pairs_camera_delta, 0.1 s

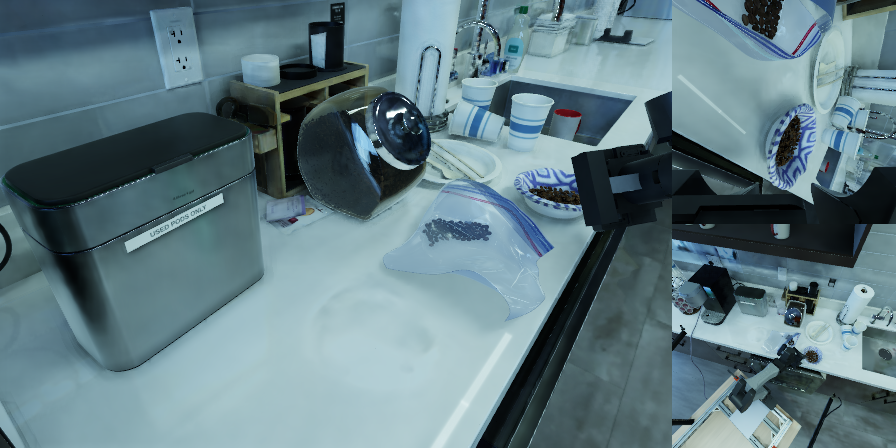R 424 -51 661, -21 11 97, -17 -98 8, 61. Camera 395, 0 -84 -54

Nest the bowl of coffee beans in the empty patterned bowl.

position x=+2 y=+4 z=-2 rotation rx=-0.8 ry=+1.1 rz=+0.4 grip=-1
